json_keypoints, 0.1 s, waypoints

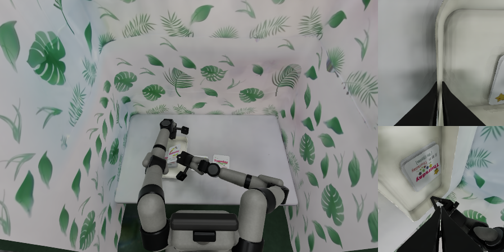R 414 113 126, 51 62 -60, 4 68 74, 1. L 589 166 29, -5 0 -100, -100 7 5, 5. Camera -107 26 1242, 54 2 -84, 1 -100 -2
{"right": {"points": [352.8, 38.0, 197.4, 413.2, 105.4, 118.0, 414.0, 119.6, 133.4]}, "left": {"points": [595.2, 166.5, 148.4, 576.6, 166.9, 29.1, 601.7, 165.2, 27.9]}}

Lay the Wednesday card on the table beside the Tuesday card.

{"right": {"points": [346.6, 14.5, 198.1, 406.6, 79.6, 116.5, 407.3, 93.8, 130.9]}, "left": {"points": [596.3, 166.2, 148.7, 579.6, 167.6, 29.5, 599.5, 166.3, 28.3]}}
